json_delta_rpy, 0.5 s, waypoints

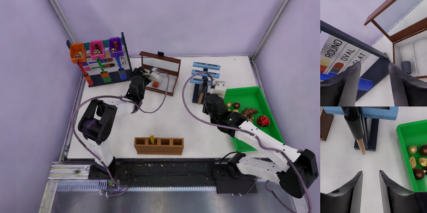R 292 -192 191, 87 -8 -49, -9 -100 0, 28. L 498 160 184, 99 -10 -11, -15 -68 -72, 49. Camera -157 29 973, 48 2 -88, 0 -100 -3

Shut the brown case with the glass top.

{"right": {"position": {"x": 0.0, "y": -0.1, "z": 0.0}, "rotation": {"roll": -0.1, "pitch": -0.1, "yaw": 0.0}, "grip": 0.33}, "left": {"position": {"x": 29.5, "y": -82.9, "z": 49.9}, "rotation": {"roll": 35.6, "pitch": 8.2, "yaw": -15.1}, "grip": 0.57}}
